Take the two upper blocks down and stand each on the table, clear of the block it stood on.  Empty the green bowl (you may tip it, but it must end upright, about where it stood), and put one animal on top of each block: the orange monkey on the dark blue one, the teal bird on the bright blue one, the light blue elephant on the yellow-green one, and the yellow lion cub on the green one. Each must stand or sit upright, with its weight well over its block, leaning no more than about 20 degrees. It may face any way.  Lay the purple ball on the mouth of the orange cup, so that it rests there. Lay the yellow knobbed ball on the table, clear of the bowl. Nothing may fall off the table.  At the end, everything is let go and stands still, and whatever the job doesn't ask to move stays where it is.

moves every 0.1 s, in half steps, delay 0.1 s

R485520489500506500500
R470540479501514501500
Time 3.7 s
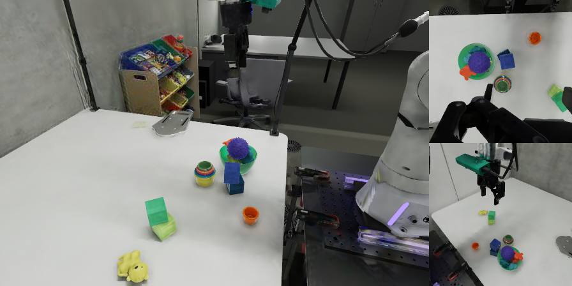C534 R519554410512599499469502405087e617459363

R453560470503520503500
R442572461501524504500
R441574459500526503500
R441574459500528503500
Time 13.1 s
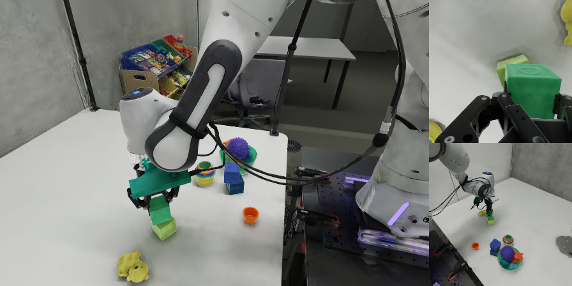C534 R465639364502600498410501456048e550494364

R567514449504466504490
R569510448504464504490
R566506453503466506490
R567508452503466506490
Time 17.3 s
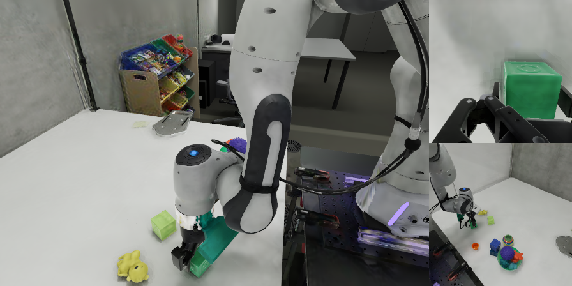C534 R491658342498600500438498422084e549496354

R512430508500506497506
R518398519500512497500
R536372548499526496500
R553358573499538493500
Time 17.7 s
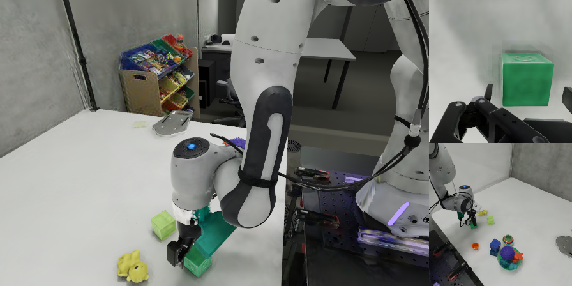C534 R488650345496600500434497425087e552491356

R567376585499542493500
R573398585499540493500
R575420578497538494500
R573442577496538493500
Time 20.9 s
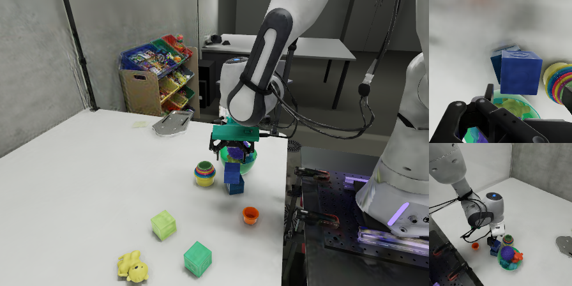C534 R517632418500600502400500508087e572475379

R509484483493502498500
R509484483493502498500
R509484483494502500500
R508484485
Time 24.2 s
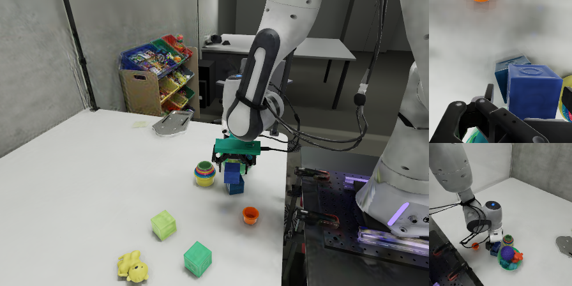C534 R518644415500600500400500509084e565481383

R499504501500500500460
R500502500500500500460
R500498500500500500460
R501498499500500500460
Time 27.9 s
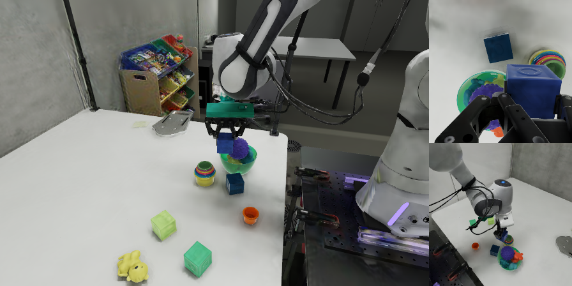C534 R510617425500600501400500500048e579471378

R453498565500482500490
R449508566499480499490
R443512568499480499490
R433512578497478500490
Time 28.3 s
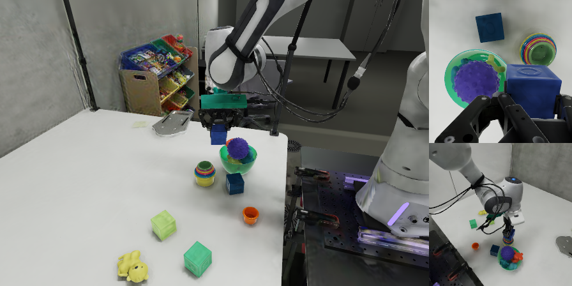C534 R504615435500600502400500493048e576473381

R445512561497482500490
R444522563497480500490
R439530564496478501490
R429534571497476503490
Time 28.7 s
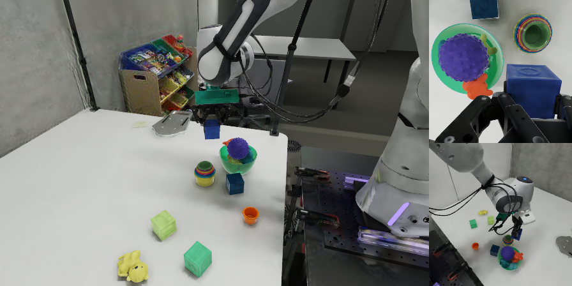C534 R497616445501600503401501485048e570479386

R431554569497474503490
R435572565497474503490
R438586557496474501490
R447598546496474501490
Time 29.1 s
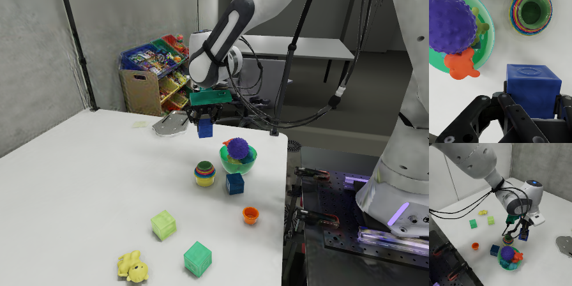C534 R491622454501600504403502476048e564486391

R452604536494476503490
R456608529496476504490
R464580523497482506490
R465580521498484507490
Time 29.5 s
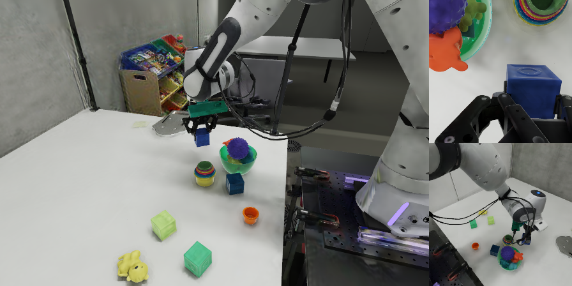C534 R488636457503600503406503467048e558497396

R465578518498484507490
R467578517497484508490
R470572517497486508490
R472566514498488507490
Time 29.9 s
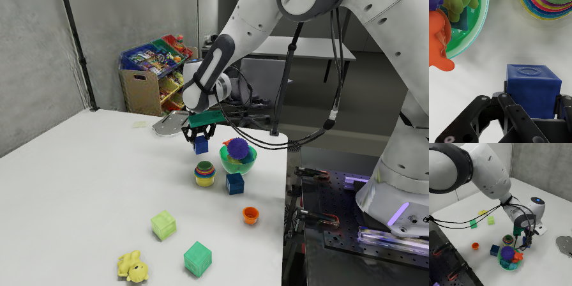C534 R487646459502600503408503462048e555504399

R474556513498492507490
R476548509498492507490
R477540508498494507490
R479536506497494508490
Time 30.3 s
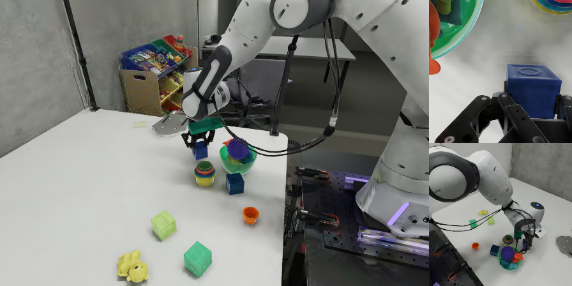C534 R486652459503600503408504460048e553509401

R479532506497494508490
R480532505497494508490
R481532506498494507490
R481530506498496507490
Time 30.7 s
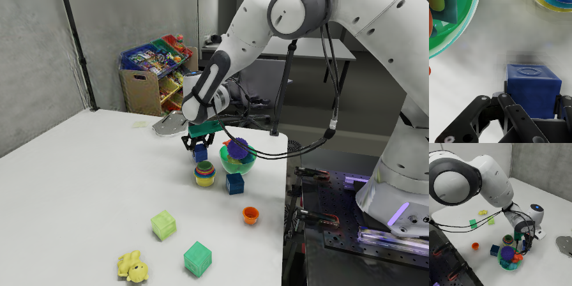C534 R486655460503600503408503460048e552512402

R481524503498496507490
R481518503497496508490
R481514503497496508490
R481512503497496508490
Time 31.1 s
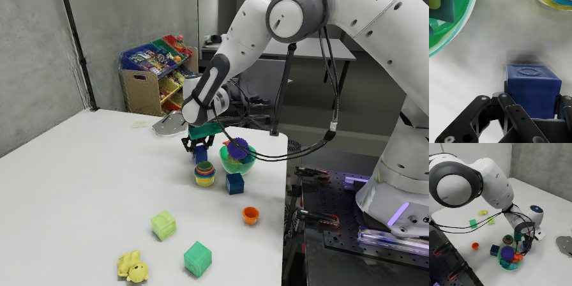C534 R485656460502600503409503460048e552514402

R483512505498496507490
R487512504498496507490
R490510501498498504490
R494506500
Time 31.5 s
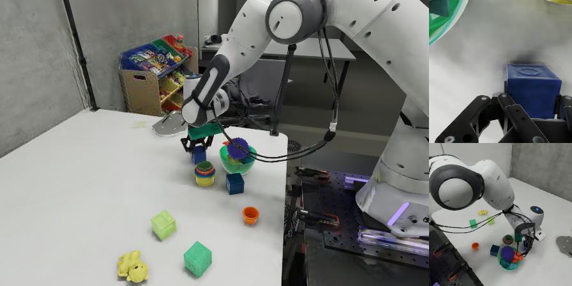C534 R484658460500600502409501458048e552514403

R496500498
R496500498
R496500498
hold
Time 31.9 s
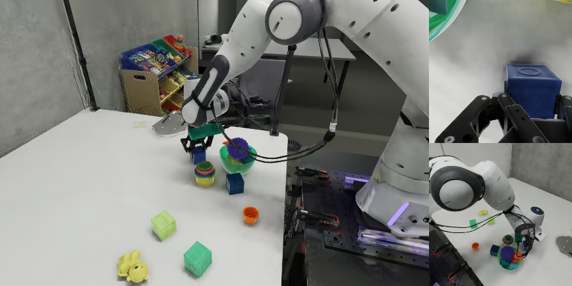C534 R484658461499600502409500458048e552515404

hold
hold
hold
R500500497500500500539
R501500499500500500539
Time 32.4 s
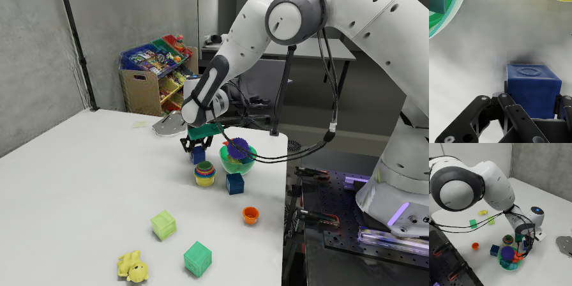C534 R483658461499600502409500458048e552515404

R501500499500500500539
R503500500500500500532
R503484500500500500524
R503468500500500500515
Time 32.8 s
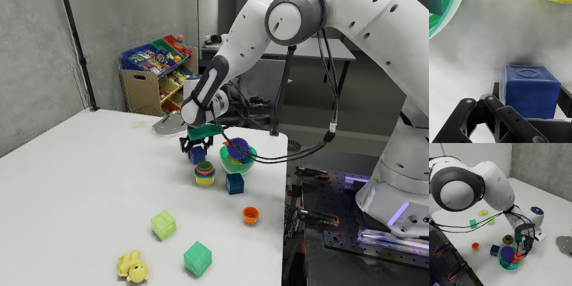C534 R483658460499600502409500458081e552515403

R502436487501498501506
R501406475504496502500
R500392435507492505500
R502388398510488505500
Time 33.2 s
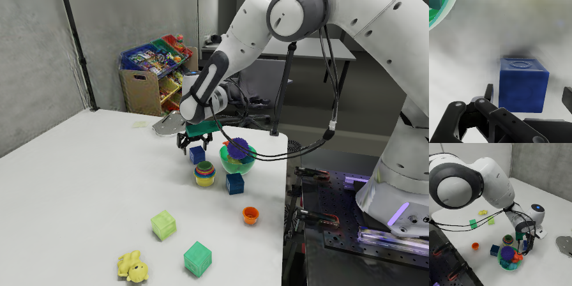C534 R479649458495600504410497456087e552509399

R508408379511488503500
R515430377511488503500
R523446389513492502500
R524460399513494502500
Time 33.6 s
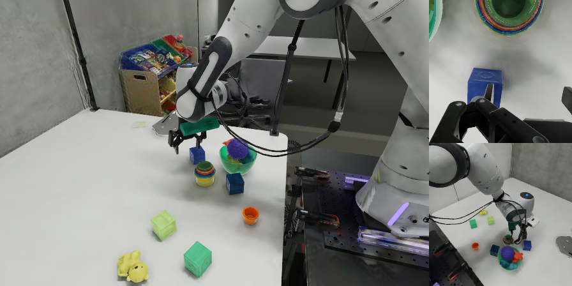C534 R474641442491599507414496449087e553500391

R524468405514494503500
R520472406514494503500
R524476434510498502500
R521476434510498502500
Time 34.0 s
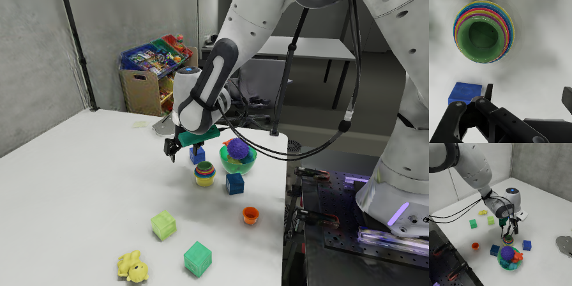C534 R473640427488599511417496445087e552495383

R517476433511496503500
R513476420513496505500
R516478434508498503500
R514480430508498503500
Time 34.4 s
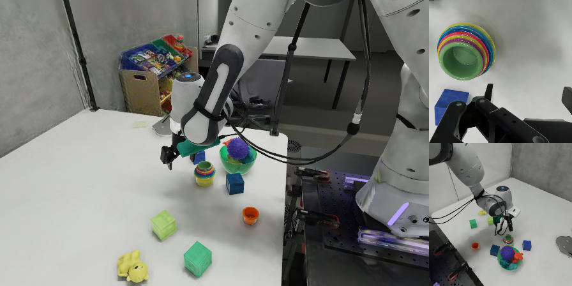C534 R471639417485598515419497441087e551494375

R513478428508496503500
R509478421510494505500
R514478438508498503500
R513478434508498503500
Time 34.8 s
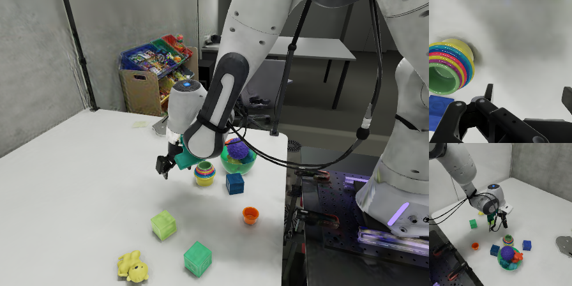C534 R469639406482597518422497438087e551493367

R510478431510496505500
R508480420510494507500
R511482438507498505500
R511484435507498505500
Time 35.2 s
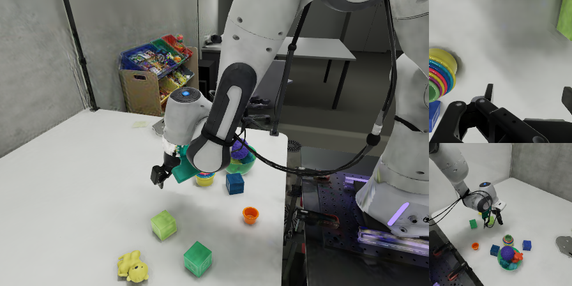C534 R467638393479595521425498434087e551493356

R507484434508496506500
R502486425510496507500
R507490442508498506500
R504494439508496506500
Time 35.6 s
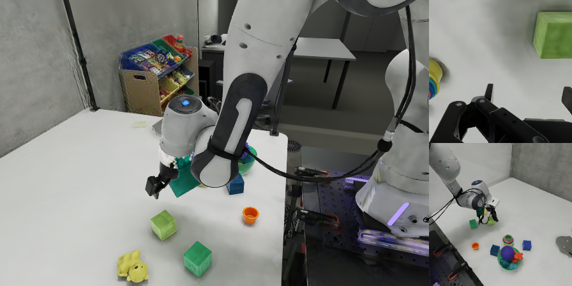C534 R466637383475594523427498431087e552493348

R503496438508496506500
R497496429510496507500
R502496449508498506500
R500496443508498506500
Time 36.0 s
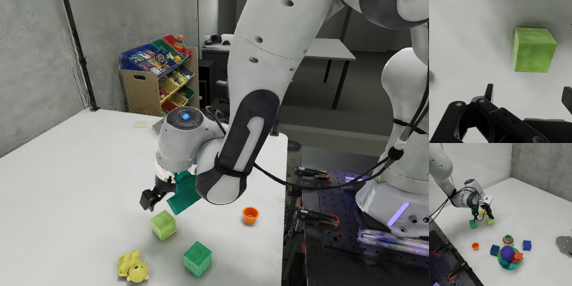C534 R464637372472593525431499428087e554495338

R497494440508498506500
R492494429510496507500
R492494447507498507500
R490500442507498507500
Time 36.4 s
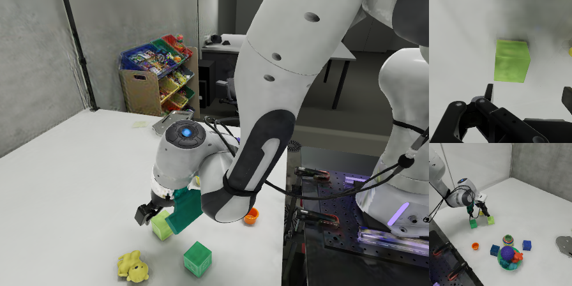C534 R463637360469591527434500425087e556497329

R486504440508498509500
R482506430509496510500
R485504448508498509500
R485512446508498509500
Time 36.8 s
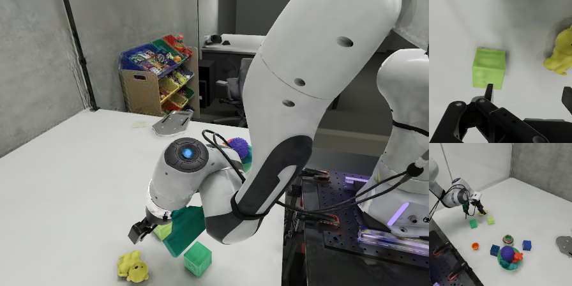C534 R461638349465589529437501422087e559500320

R483518445508498509500
R478522441508498509500
R482518454507500507500
R483520461507500507500
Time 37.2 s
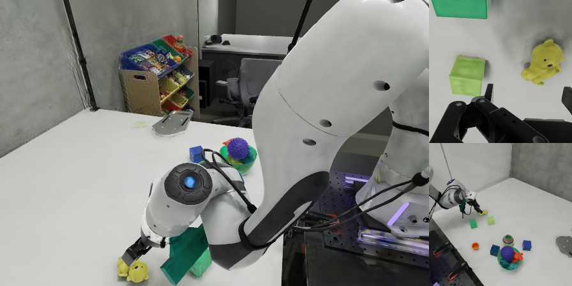C534 R460641339461587530441501420087e562506312

R487520471508500506500
R487518477507502505500
R490516480505502506500
R491512484504504504500
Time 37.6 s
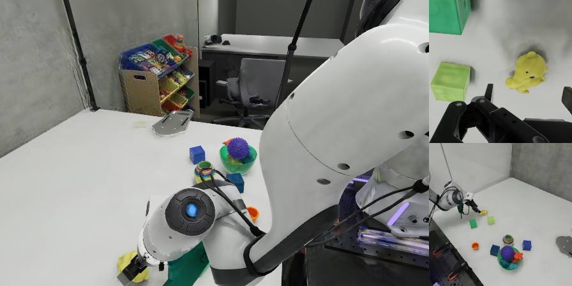C534 R458646333458585532443503418087e563512307

R492508488504504504500
R492504491504504504500
R493502493503504503500
R495502494503504503500
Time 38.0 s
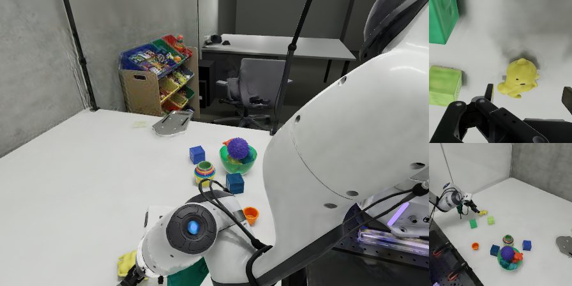C534 R457647330457584532444503417087e564515304

R495502494503506503500
R496500498503506503500
R497498503501506501500
R500494506501506501500
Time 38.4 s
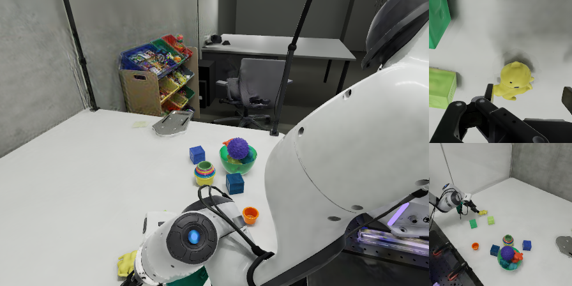C534 R457649329456584532445503417087e564517303

R500492508501508501500
R500492508501508501500
R501492507500508500500
R503494506
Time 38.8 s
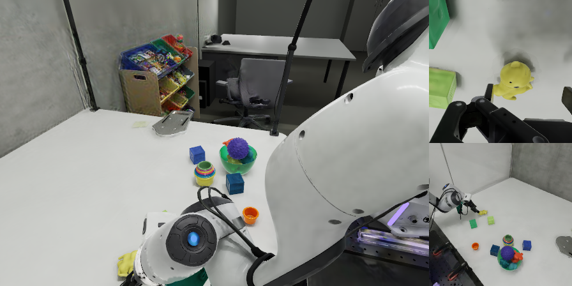C534 R456648329456583533444503417087e565518303

R503496503
R503496503
R503496500
hold
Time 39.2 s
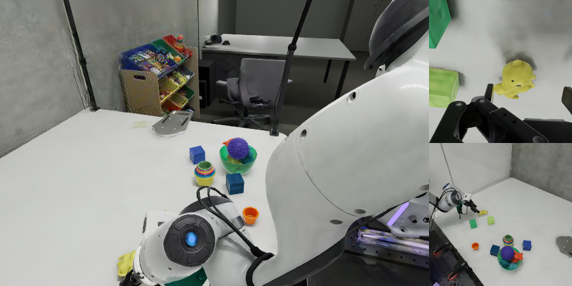C534 R456648330456583534442503419087e565518303

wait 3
R497510508496498501492
R492524518493498504493
R483538523491498502494
R478552526491498502500
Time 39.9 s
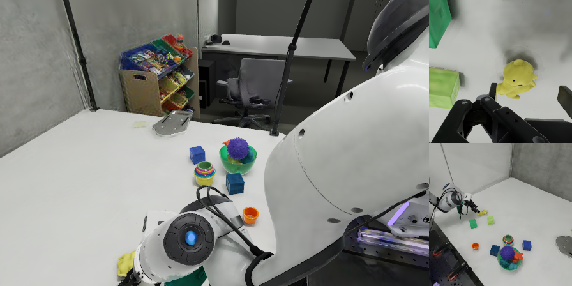C534 R456650332457584533441501419079e563519304

R469562523494496503500
R464566517496494504500
R469552507498492504500
R476538500498492504500
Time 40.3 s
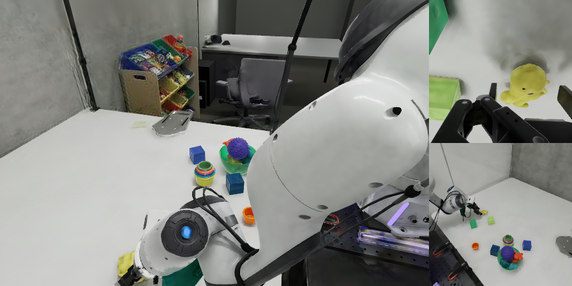C534 R454655335457584532440500420079e559522306

R483526496498492504500
R486518494497494503500
R489514494497494503500
R490514495497494503500
